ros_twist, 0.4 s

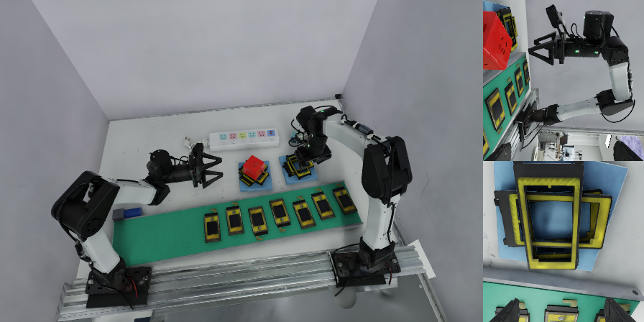R 349 -270 105, -2 0 -100, 29 -96 0, 68. L 296 62 201, 11 -99 -5, 4 -5 100, 83. Camera -180 -6 967, 55 -1 -84, -6 -100 -3

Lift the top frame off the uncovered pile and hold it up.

right_twist: {linear: {x: 0.000, y: 0.000, z: 0.000}, angular: {x: 0.00, y: 0.00, z: 0.00}}
right_gripper: {position: 0.067}
left_twist: {linear: {x: 0.002, y: 0.000, z: -0.002}, angular: {x: 0.00, y: 0.00, z: 0.00}}
left_gripper: {position: 0.082}
